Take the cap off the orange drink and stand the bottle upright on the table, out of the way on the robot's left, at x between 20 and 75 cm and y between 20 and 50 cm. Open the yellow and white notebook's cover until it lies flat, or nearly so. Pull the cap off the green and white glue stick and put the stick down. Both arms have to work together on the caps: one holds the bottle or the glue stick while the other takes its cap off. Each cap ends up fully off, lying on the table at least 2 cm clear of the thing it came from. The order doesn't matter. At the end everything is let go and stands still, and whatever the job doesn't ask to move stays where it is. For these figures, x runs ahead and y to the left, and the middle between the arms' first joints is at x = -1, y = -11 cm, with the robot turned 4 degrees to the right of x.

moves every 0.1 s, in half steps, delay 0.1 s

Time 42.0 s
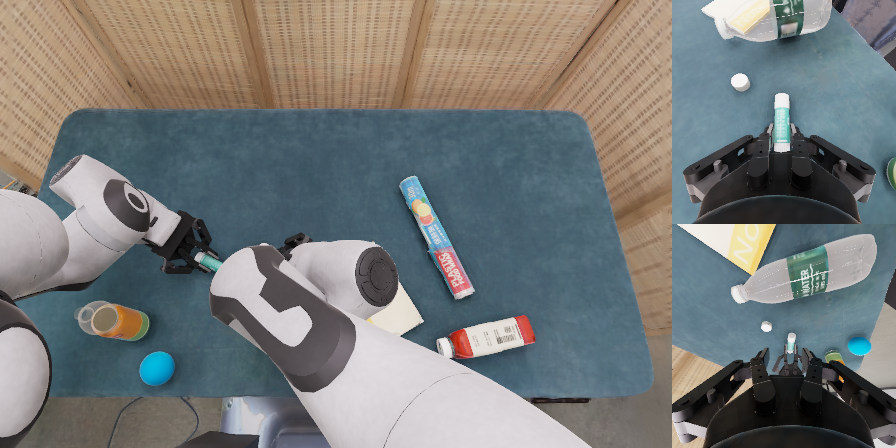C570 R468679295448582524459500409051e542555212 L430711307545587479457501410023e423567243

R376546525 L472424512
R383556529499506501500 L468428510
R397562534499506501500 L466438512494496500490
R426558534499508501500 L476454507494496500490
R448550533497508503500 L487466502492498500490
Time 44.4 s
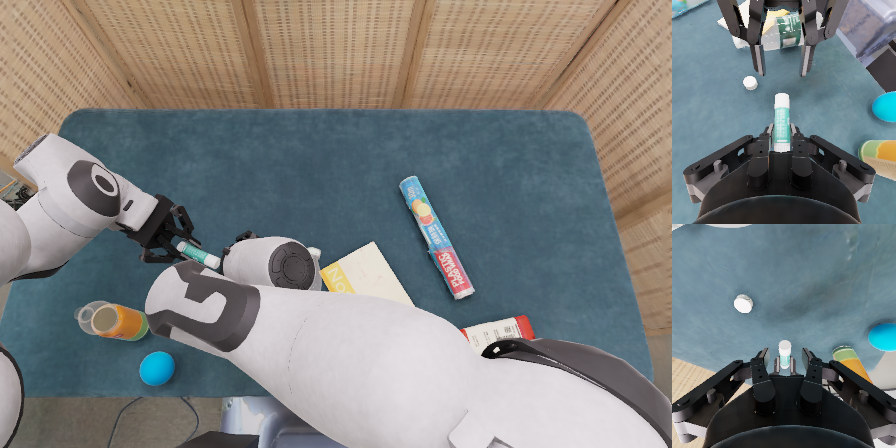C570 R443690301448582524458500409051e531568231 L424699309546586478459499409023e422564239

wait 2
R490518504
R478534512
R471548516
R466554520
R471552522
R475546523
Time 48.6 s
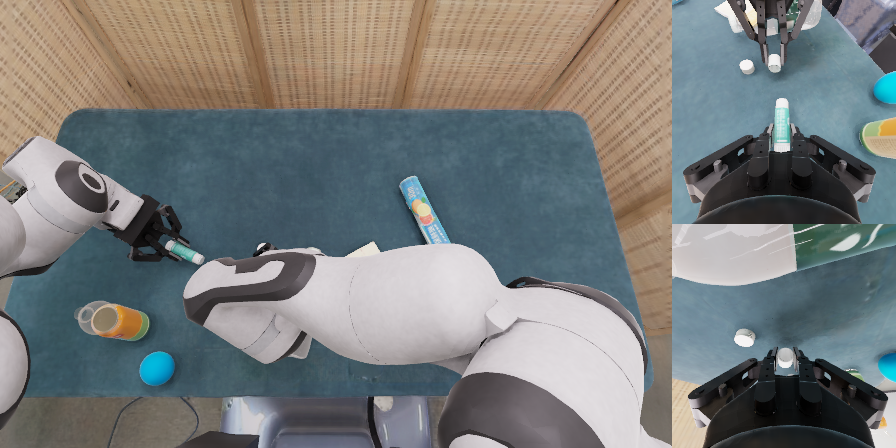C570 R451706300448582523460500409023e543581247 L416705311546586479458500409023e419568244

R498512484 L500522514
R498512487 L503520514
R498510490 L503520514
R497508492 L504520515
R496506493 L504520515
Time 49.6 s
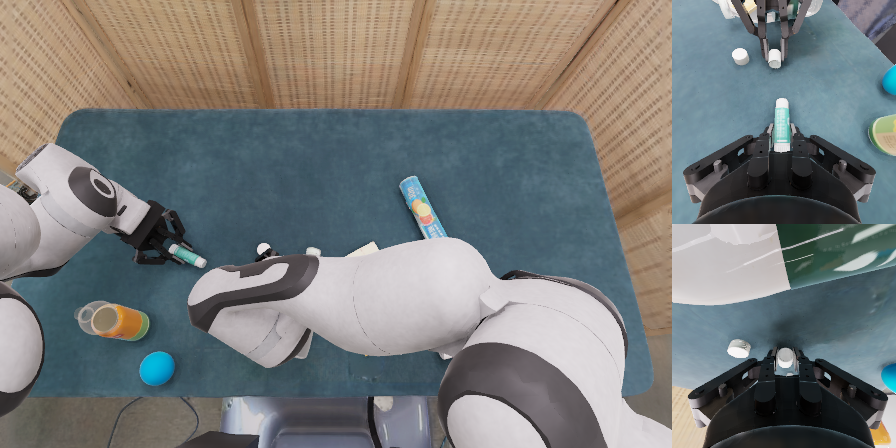C570 R451711299448583523460500408023e544586251 L415710312545587478457499410023e418571247

R496498493 L504500510
R496498493 L501502504
R496498493
R496498493
R496498493
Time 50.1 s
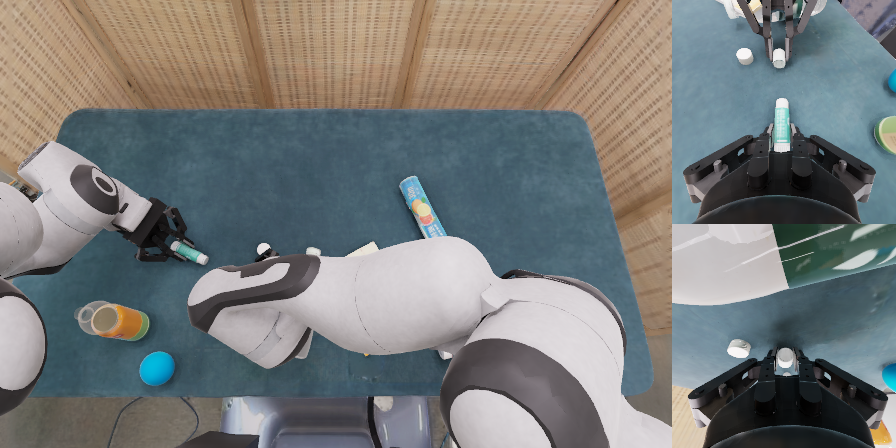C570 R451711299448582523459500409023e545587251 L416711313546586479458500409023e418571248

R496498493
R496498493
R497498492
R498498493
R501498496
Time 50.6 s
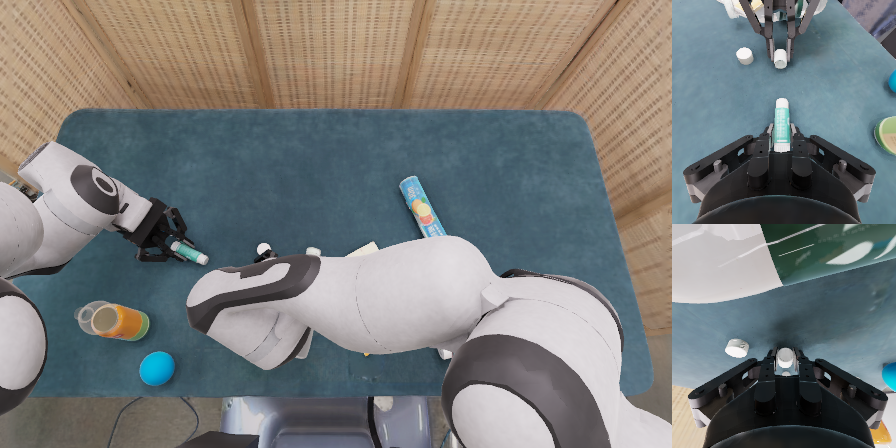C570 R450711298448582523459500409023e545587252 L416711313546586479458500409023e418571248

R503498497
R503498497
R503498497
R504498499500500500524 L500498500500500500524
R504498499500500500524 L500498500500500500524
R504498501500500500524 L500498500500500500524
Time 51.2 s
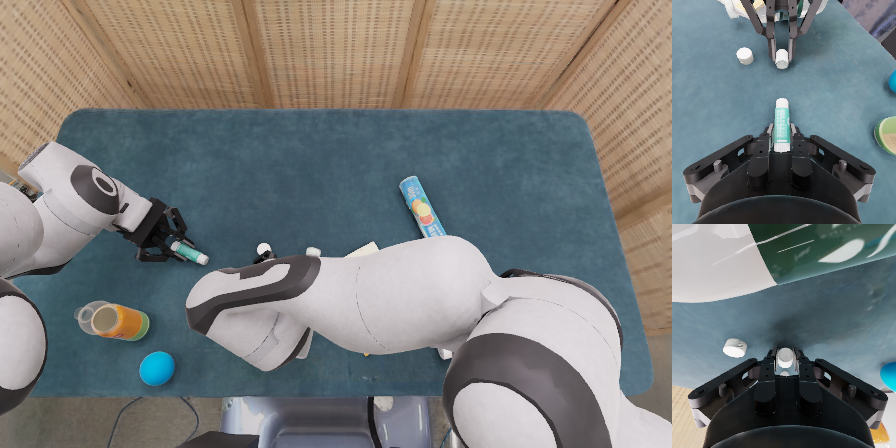C570 R450711298448582523459500409027e545588252 L416711313546586479458500409024e418571248

R501498501500500500516 L500498500500500500522
R501498501500500500507 L500498500500500500513
hold
hold
hold
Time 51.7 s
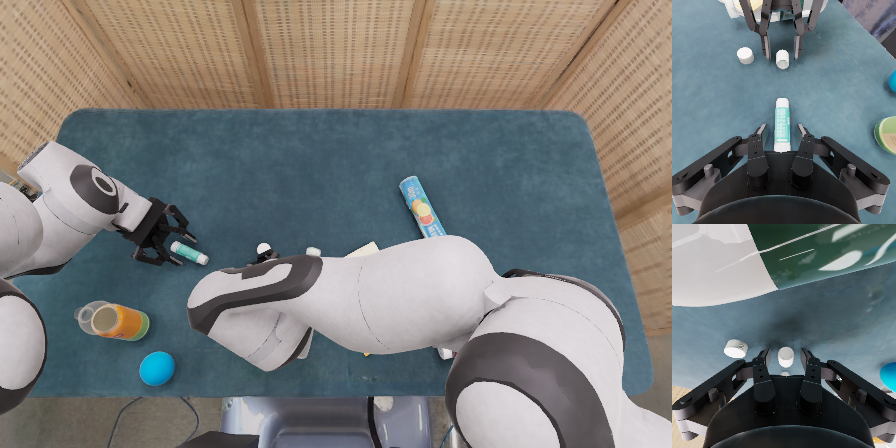C570 R451711298448582523459500409047e546587252 L416711313546586479458500409047e418571247

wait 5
R500474500 L499476499
R500452500 L499452499
R504428496500498497500 L507430496500498500500
R510414490499496496500 L517414488499498499500
R531408477500488489500 L543414475497492494500
R550406465500482483500 L570420462494488492500
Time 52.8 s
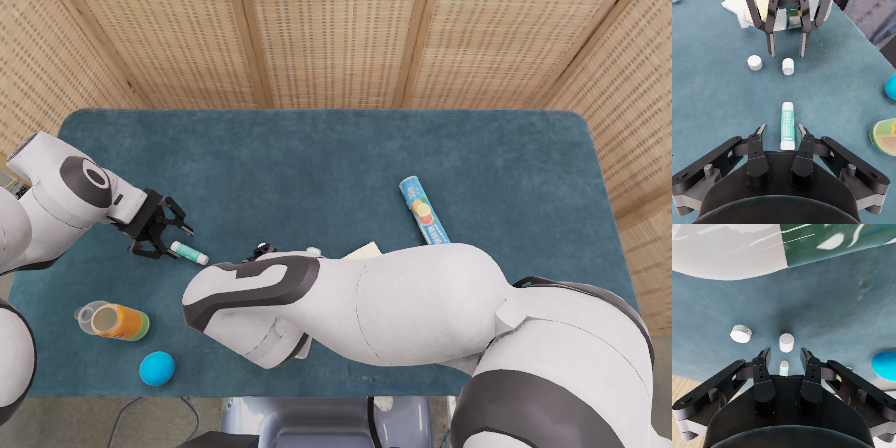C570 R450702298446582522463500407047e544578245 L416703316546587482461501408047e419568244

R580416446500474477460 L605434449494480489460
R604422430501466473460 L632444441494476483460
R625444417501462470460 L648452437494472483460
R639466409501460467466 L650458437496470485466
R643482404501458467475 L646462438497468486476
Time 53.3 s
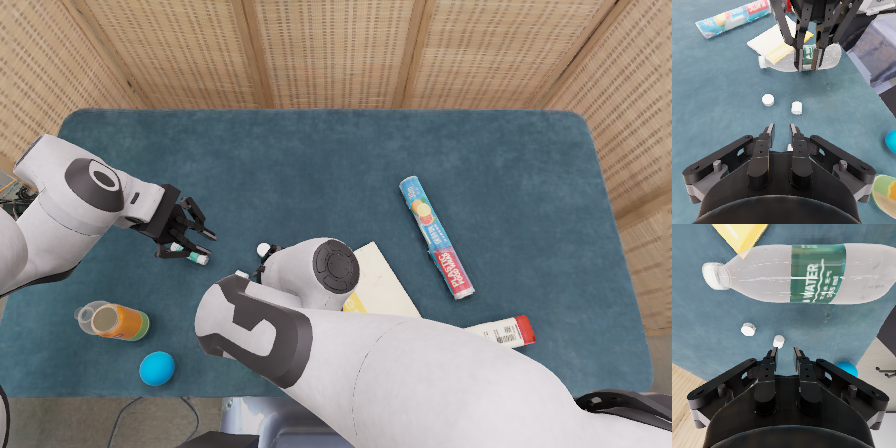C570 R466690288455589510487505401016e541558219 L440692310558580487476501403015e424560234

R641488403501454467484 L643464438498466487485
R640490407502452469494 L639466440498466487495
R639488412504450470500 L638468438498466490500
R630500417504450470500 L629474441498468490500
R625512420502450472500 L621478444498470490500
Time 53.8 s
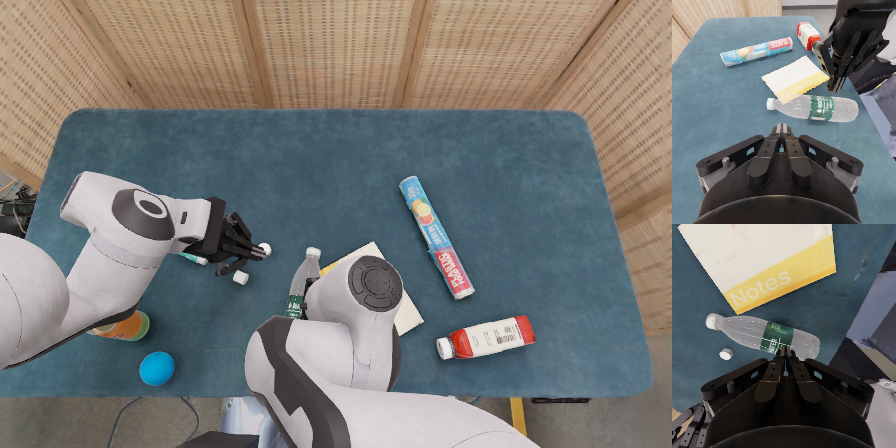C570 R492691271473596499519504402001e543551200 L468687303568573499497501400001e430555224

R606534430504452473499 L593486453498476493499
R592550439502454475499 L569492461499480496499
R567550457501464482499 L535494473500488500499
R546546475504472487499 L512496481501492501499
R521530493503482494499 L498496487
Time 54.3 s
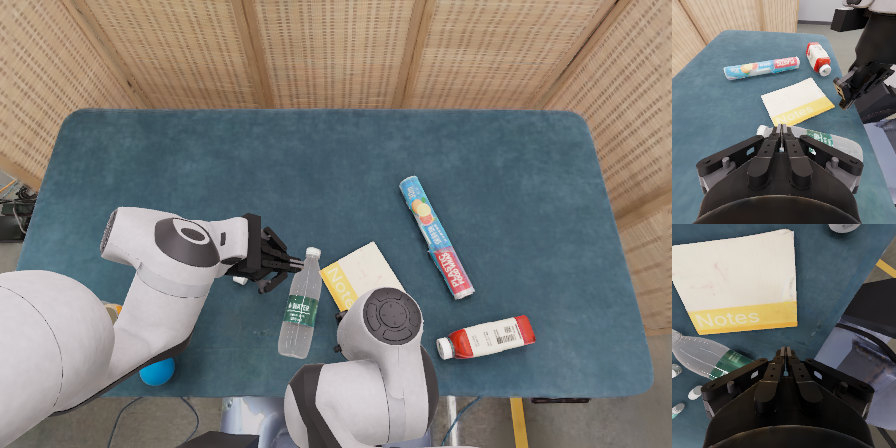C570 R510699258490599494544499410001e544550194 L483685298571570505508499400001e434553218

R504518504503490500499 L494496489
R495508511503494503499 L496498487
R492504514 L496498487
R492502514 L497498489
R492502511 L500496492
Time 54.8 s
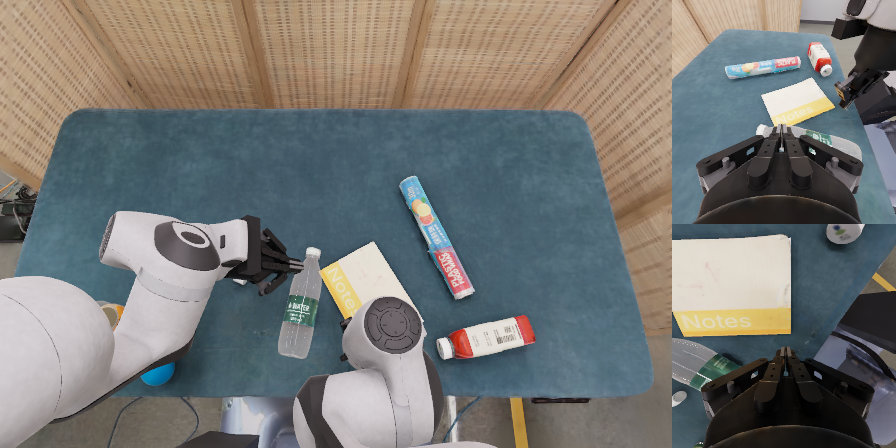C570 R511701257492599494547499412001e544550196 L482685298571571506510499400001e435552217

R493502510 L501498496
R493502507
R493500507
R493500504 L497502503
R493498504 L497502503
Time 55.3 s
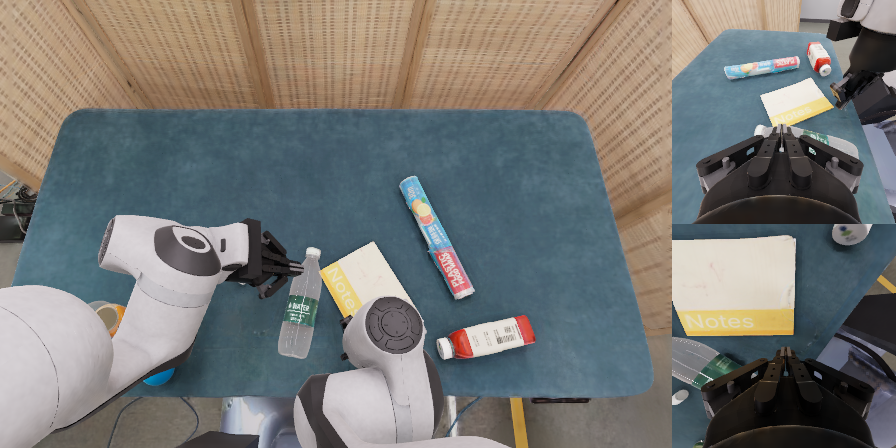C570 R511702259491599495548500412001e544550197 L482684297570571507510500400001e435552215

R494498500
R496498499
hold
hold
hold
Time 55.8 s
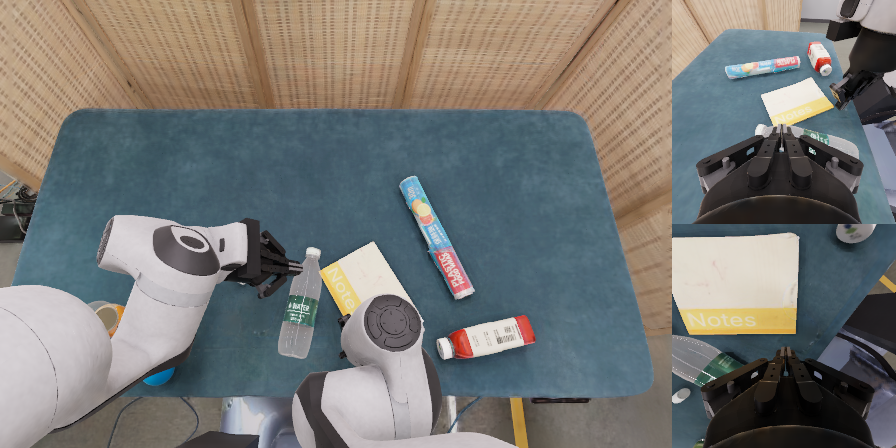C570 R510702259490599495548500413001e544550198 L482684297570571507510500401001e435552215

hold
R503514497
R506528494
R506528494
R508536494499498499499
R510536493
R510532496
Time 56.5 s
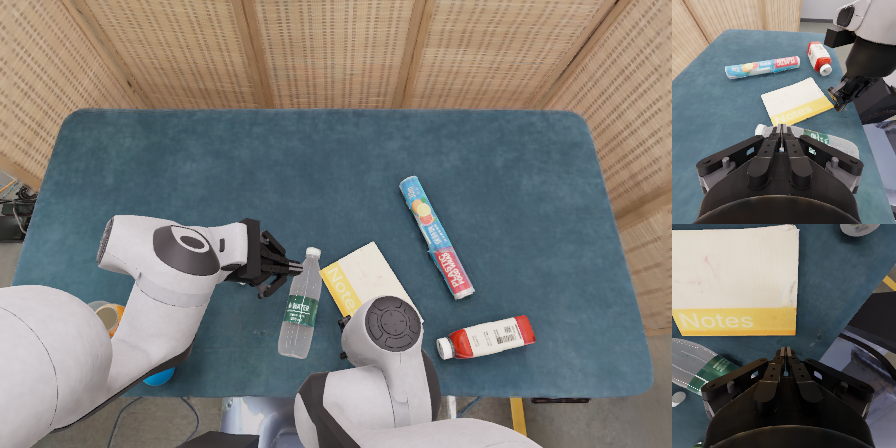C570 R510705259490599494549500413001e545551202 L482684297570571507510500400001e435552216

R507526496
R506520497
R504516499
R503514500
R501514499
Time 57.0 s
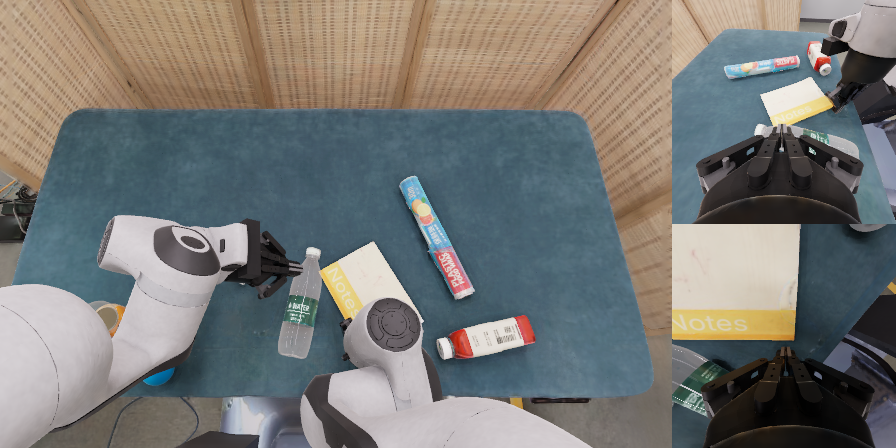C570 R511709258490599494550499413001e545552207 L482685297570571507510500400001e435552216

R500514500
R500514500
R499514499
R497514500
R497514500
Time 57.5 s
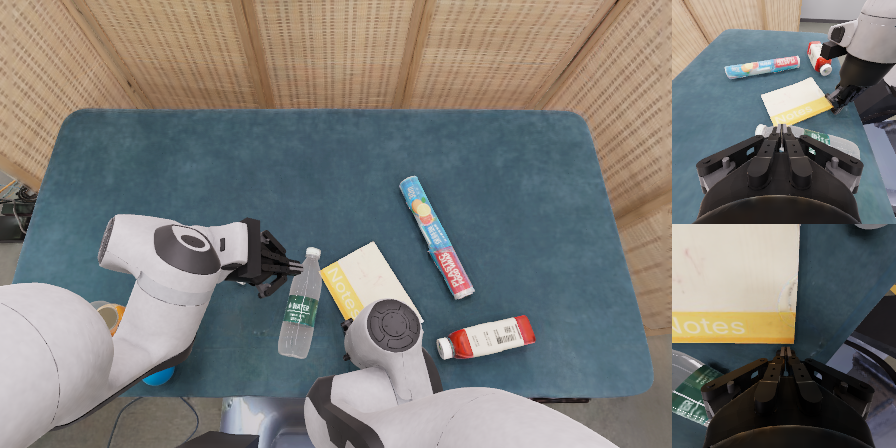C570 R512711258490599494550499413001e546553210 L482685297570571507510500400001e435552216

R497510500
R496508501
R496506501
R496506501
R496506501
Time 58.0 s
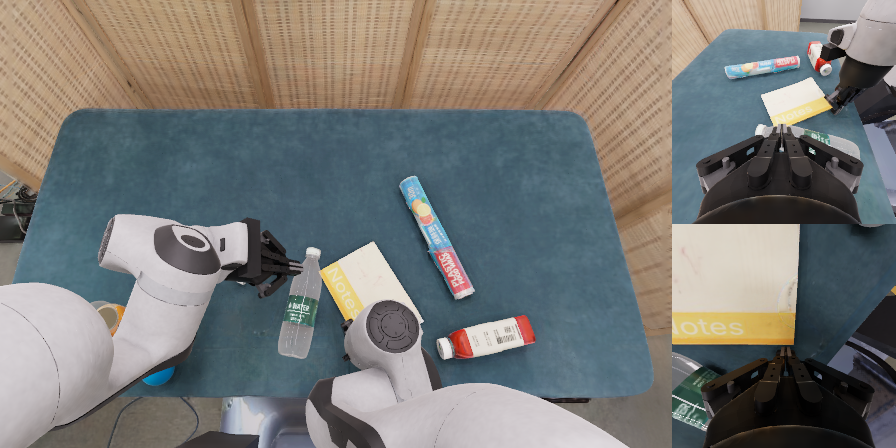C570 R512712258491599494550499413001e546554211 L482685297570571507510500400001e435552216

R496506501
R496506501
R496506501
R503504503
R509500506503500500499
R520498508503494500499
R530498509503488500499
R543498508503480500499
R555498509501476499499
R559498505501472499499
R559498499499468499499
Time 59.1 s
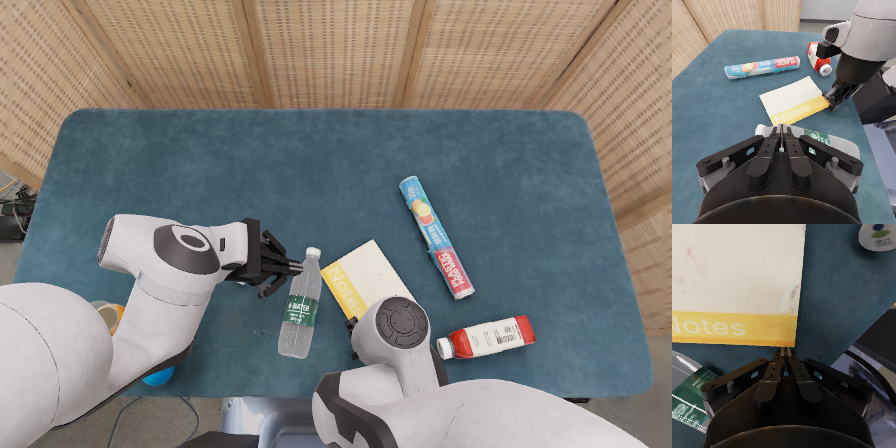C570 R516712260491599494558501418001e547554212 L482685297570571507510500400001e435552216

R559498496499466499499
R564498498500468497499
R566498500500468497499
R566498500500468497499
R568498502499468496499
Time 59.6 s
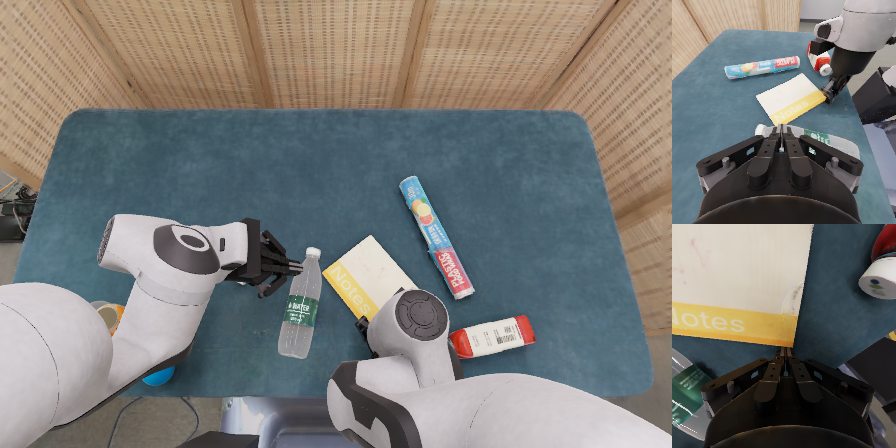C570 R523712261491599493573502432001e549554212 L482685297570571507510500400001e435552216

R500500500500500500499
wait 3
R503498503
R503496503
R507494507
R510494510
R516494515
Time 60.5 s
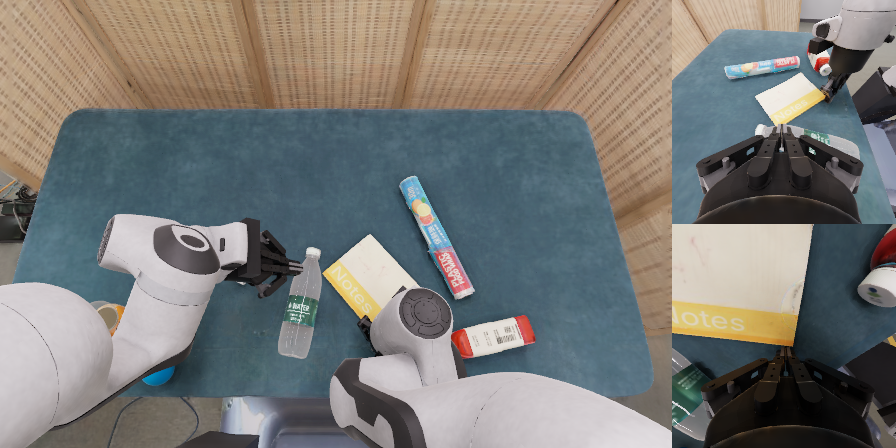C570 R523712262491599493573502432001e550553212 L482685297570571507510500400001e435552216

R520494517
R524494518
R526496519
R527496521499494499499
R527498521499492499499
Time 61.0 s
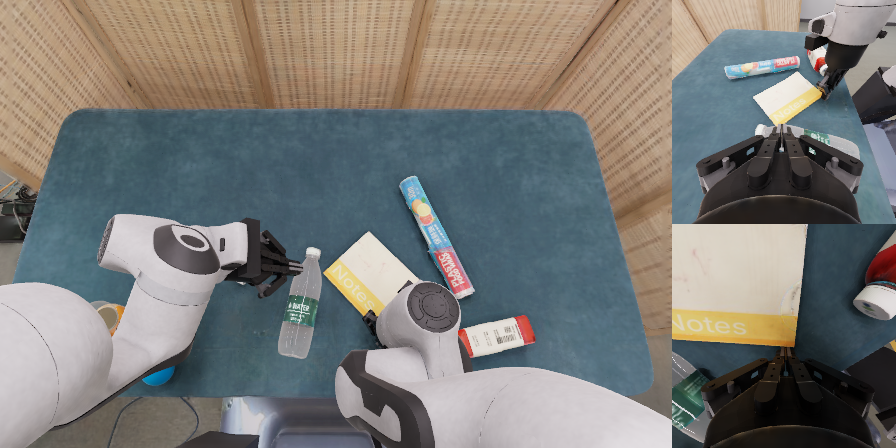C570 R526711265491599494573503432001e551554212 L482685297570571507510500400001e435552216

R527500521496490499499
R526500519496490499499
R524502521496490499499
R523502522496488499499
R523502522496488499499
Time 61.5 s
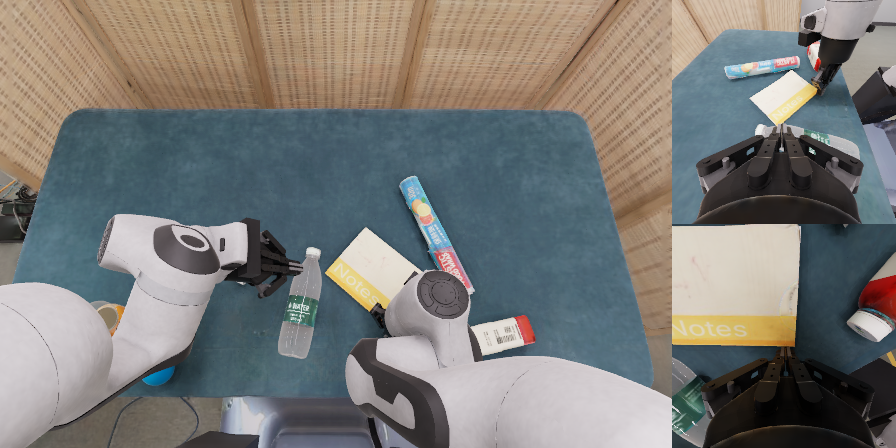C570 R530711268492599493576502435001e552554213 L482685297570571507510500400001e435552216

R523502522497486497499
R520502522499486499499
R520502519499488499499
R516502515497490500499
R513502510496494499499
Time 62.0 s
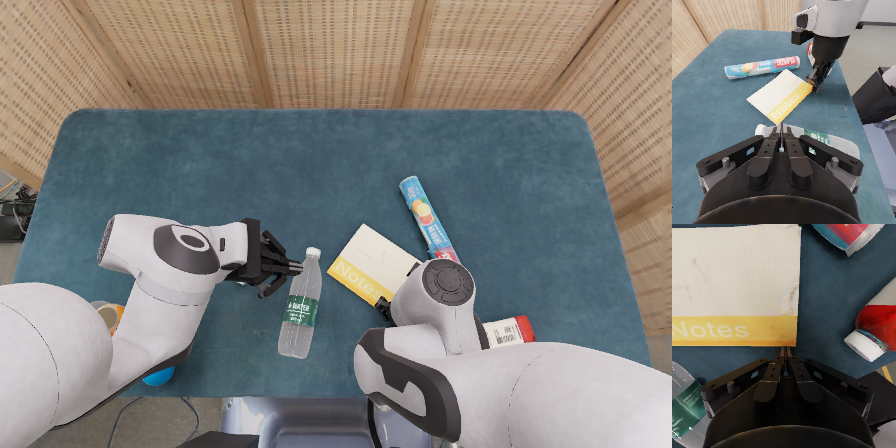C570 R533711272493600493581501441001e553554214 L482685297570571507510500400001e435552216

R507486504
R501472499
R500456497
R499444496
R495440511501498499499
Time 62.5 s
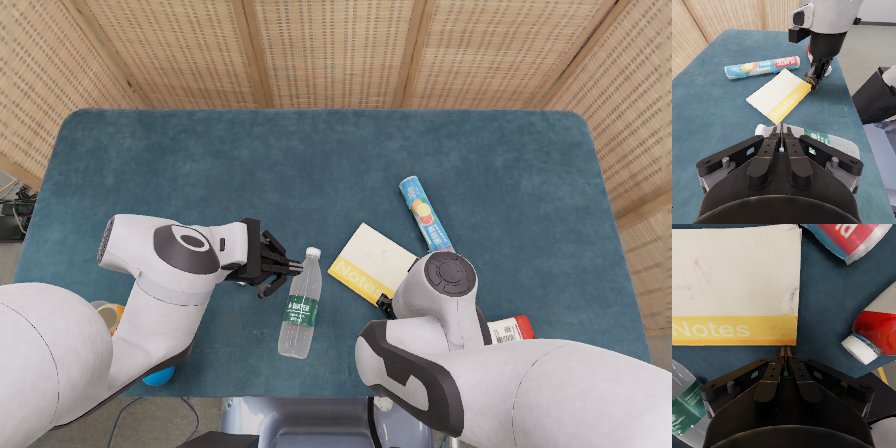C570 R534709273493599491582500442001e553554213 L482685297570571507510500400001e435552216

R492442528504498496499
R490454554506500494499
R487464571506500494499
R488476569504502493499
R487486577504504493499
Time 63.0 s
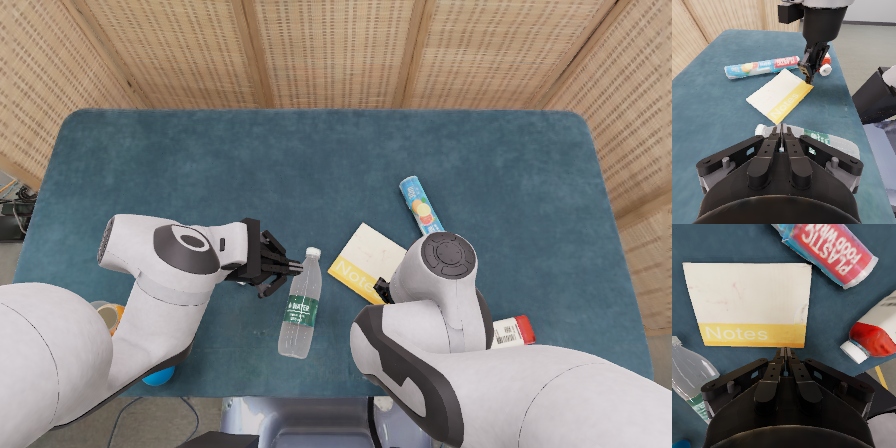C570 R532700281495600496583502444001e552552209 L482685297570571507510500400001e435552216

R486494584504504493499
R484498585504504493499
R484500591504504493499
R482502594504504493499
R483504589504504493499
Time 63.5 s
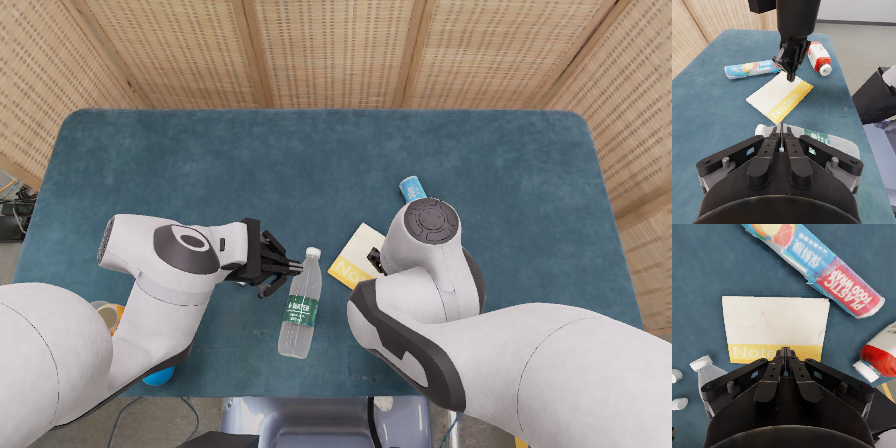C570 R530698296499600501583502445001e553555216 L482685297570571507510500400001e435552216

R483508592504506493499
R482510596506506491499
R483512587504506493499
R482514591506504491499
R482514591506504491499
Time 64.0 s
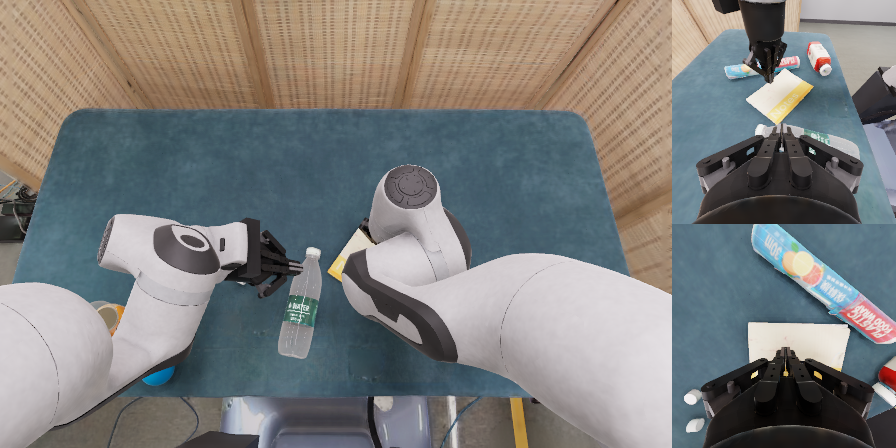C570 R527698313502600506583502445001e553560225 L482685297570571507510500400001e435552216

R483514587506504491499
R484512579506506491499
R487512571504506493499
R490508562504506493499
R492506551503504494499
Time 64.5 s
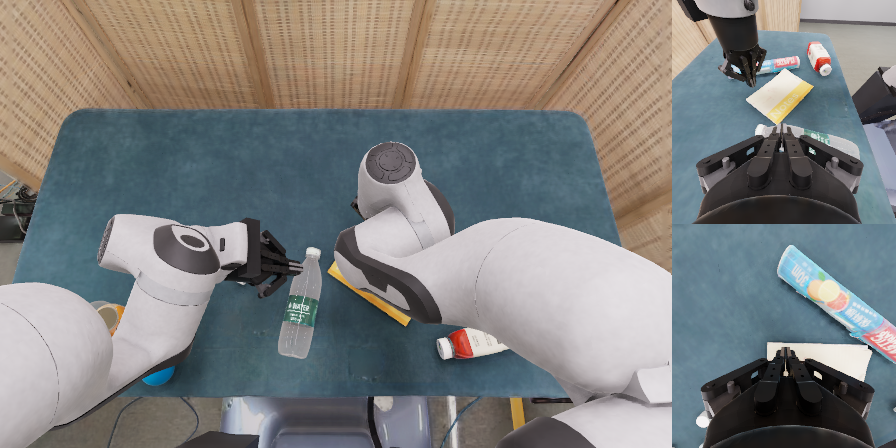C570 R524701326505599510583502445001e552566234 L482685297570571507510500400001e435552216

R494504544503504494499
R498502531503504494499
R499500527503506494499
R499500524503506494499
R498498525501506496499
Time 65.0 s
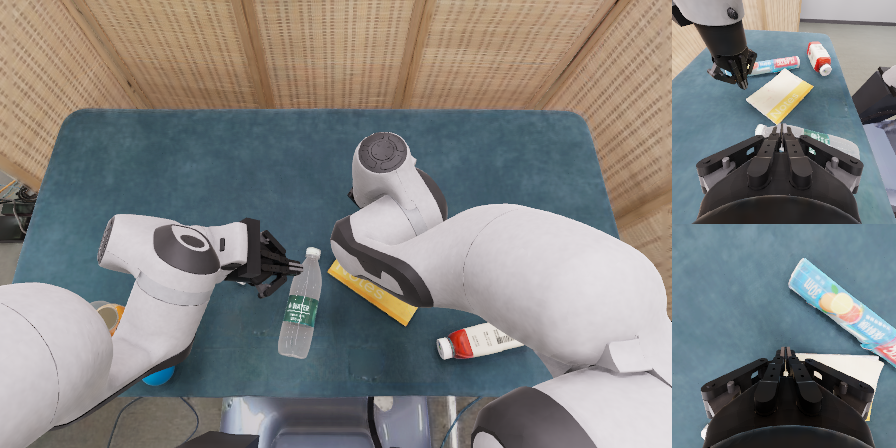C570 R523702332506599512583501445001e551570238 L482685297570571507510500400001e435552216

R496498527501506496499
R498498525501504496499
R497498520501504496499
R500498514501504496499
R502496510501506496499
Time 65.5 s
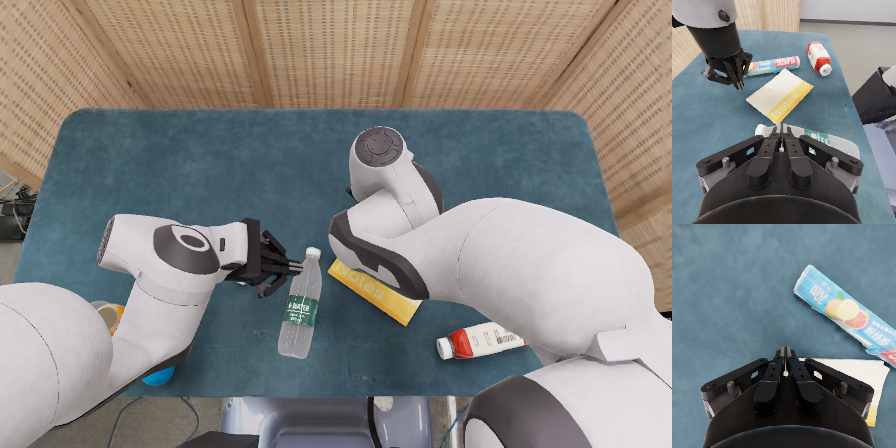C570 R522702335506599512583502445001e550571239 L482685297570571507510500400001e435552216

R502496507501506496499
R502494507501506496499
R502494507501504496499
R500496506
R500498503
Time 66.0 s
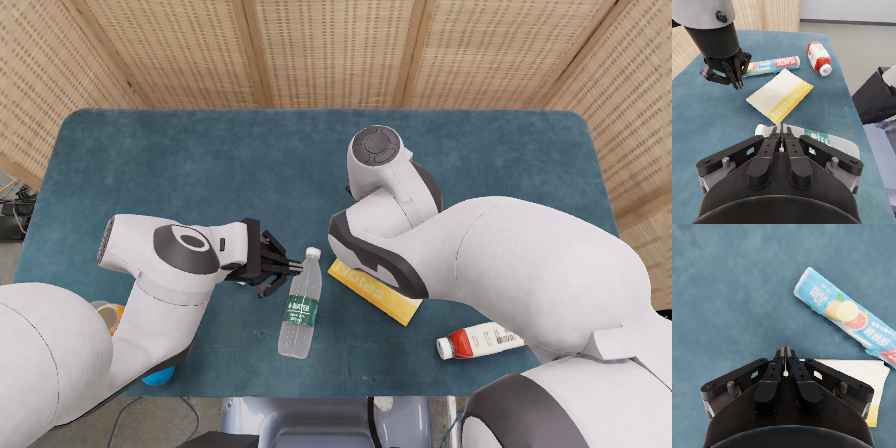C570 R522702336508599513583501444001e550571240 L482685297570571507510500400001e435552216

hold
hold
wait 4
R503512497
R507526493
R506526491
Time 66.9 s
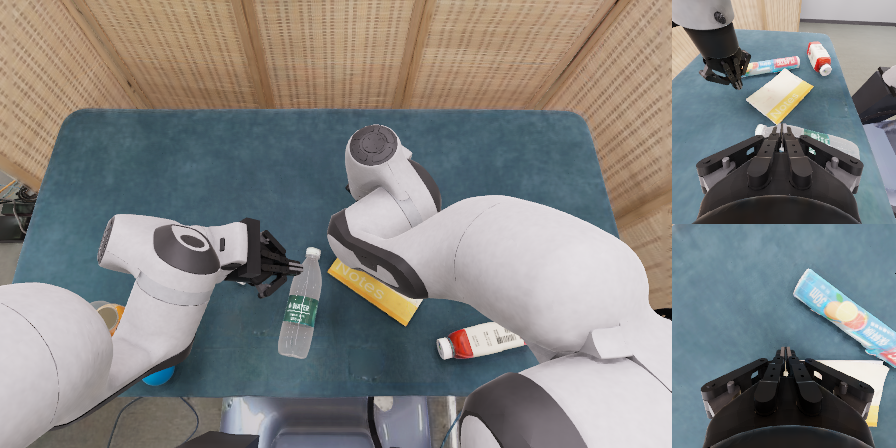C570 R522703336509599513582500443001e550572240 L482685297570571507510500400001e435552216

R506532491
R501530493
R500524494
R497520494
R497516494
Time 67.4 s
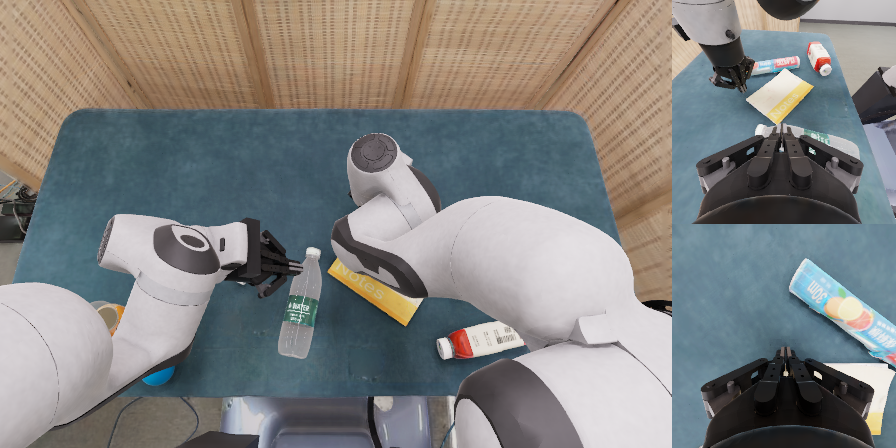C570 R524708335510599511582498443001e550574242 L482685297570571507510500400001e435552216

R496514496
R497512497
R497512497
R497510497
R496510499
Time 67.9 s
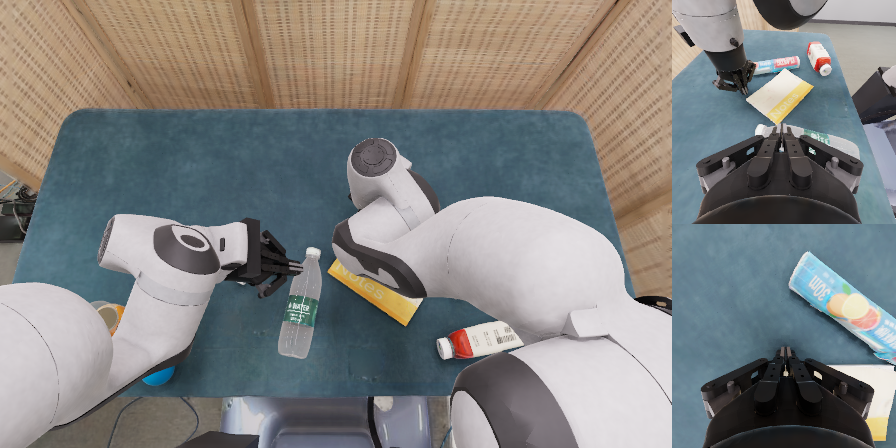C570 R524710334510599511582498443001e549575243 L482685297570571507510500400001e435552216

R496510499
R496512499
R496512499
R496510499
R496508499
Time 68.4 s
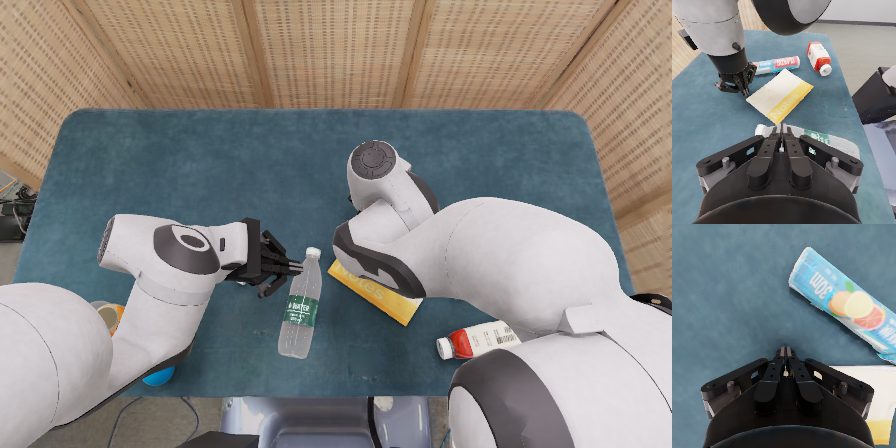C570 R524712334510599511582498443001e549575244 L482685297570571507510500400001e435552216

R494508500
R496508499
R496508499
R496508499
R496508499
R496508499
R494504497
R491498494
R489496489
R484494485503496503499
R478494476503492503499
R475494468501488504499
R474494461501484504499
R471494455501482504499
R471494450501480504499
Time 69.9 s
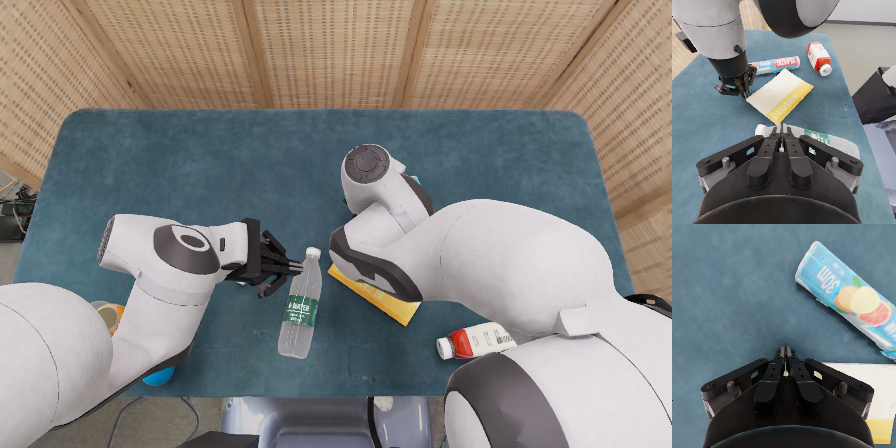C570 R521711333510599512584498446001e548575243 L482685297570571507510500400001e435552216

R469494445500478506499
R471494444499476504499
R472494442499476504499
R472494442499476504499
R474494441499476504499
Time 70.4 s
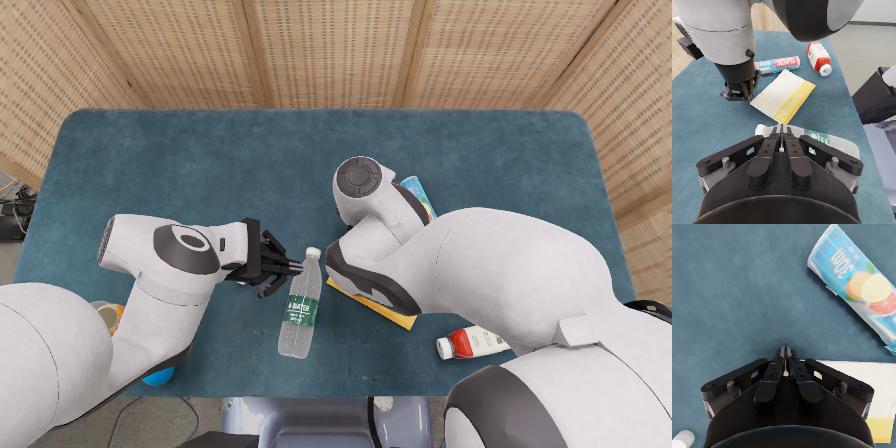C570 R517711328509599514590498456001e547573241 L482685297570571507510500400001e435552216

R475494440499476504499
R476494441499476504499
R478494440499476504499
R478494440499476504499
R481494439500476506499
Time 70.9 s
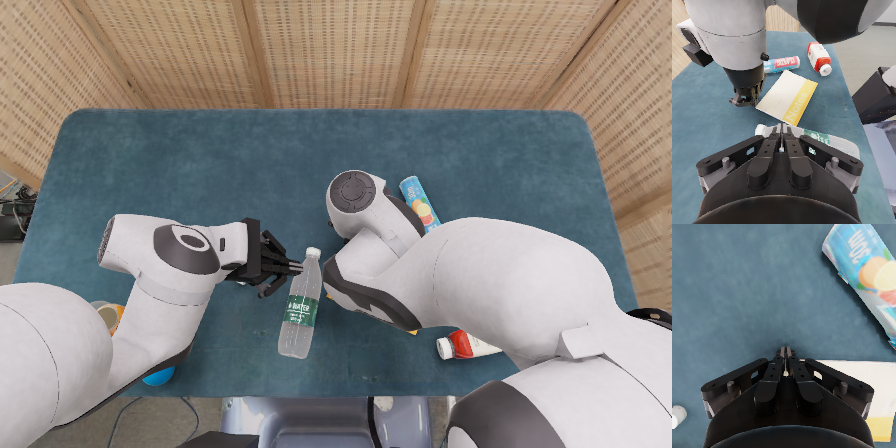C570 R513711322507599514594498467001e547571239 L482685297570571507510500400001e435552216

R481494439500476506499
R485494446499480504499 L522504480500496500499
R489494453499484504499 L545508460500492500499
R492492462499486504499 L549508455500488500499
R495486470500490503499 L557512447501486501499
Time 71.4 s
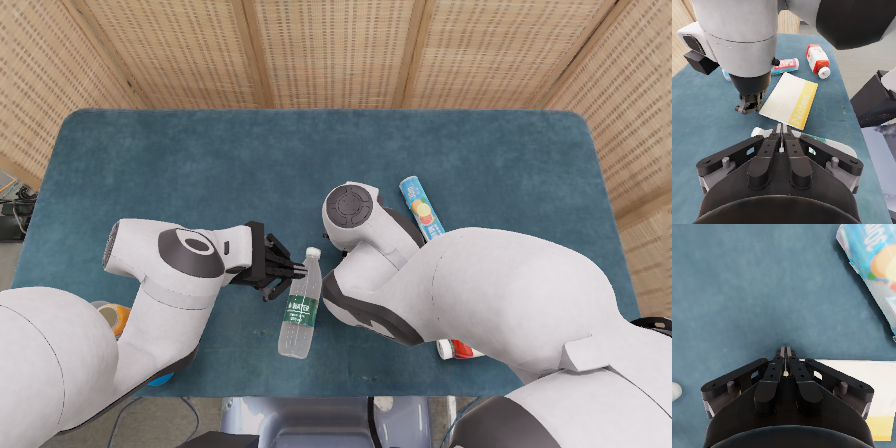C570 R511712318506599514597498474001e547570237 L485685294571570507511499401001e435552215

R498476479501492504499 L559512443504484504499
R500474483501492504499 L549512450504486504499
R504468487501494504499 L550512445506488506499
R510464487499494504499 L551512444506486506499
R511468486499494504499 L542512451506488506499
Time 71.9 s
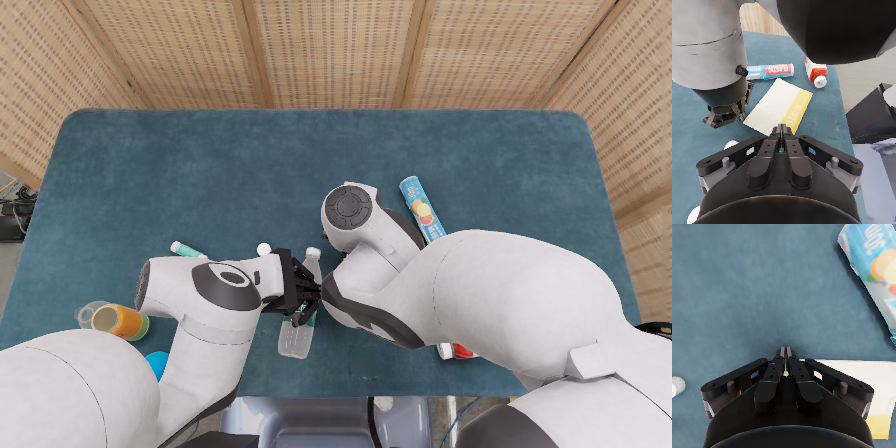C570 R511709318505599515597499476001e547568236 L499687284571570513521497402001e439551210

R524468478497496503499 L547514446506488506499
R535470473 L550514443506486506499
R533474468 L542514451506488506499
R550474462 L547518446506488506499
R562474457497496503499 L552520447506486506499
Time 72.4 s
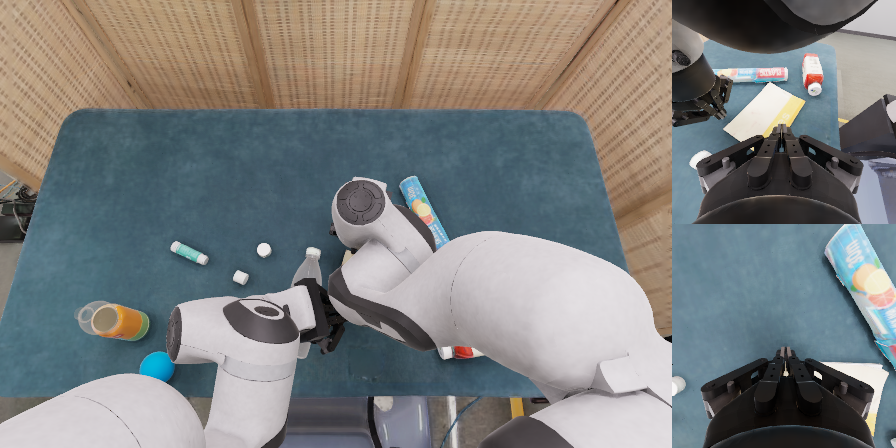C570 R516706318505599515597499476001e550566234 L510688274570569519528497404001e443550207

R555476458499496504499 L539520457504488507499
R556476457499496504499 L538532464502490507499
R550476460500496506499 L535542475502488507499
R540478461500494506499 L529546487502488507499
R531480466500494506499 L528554494502490507499
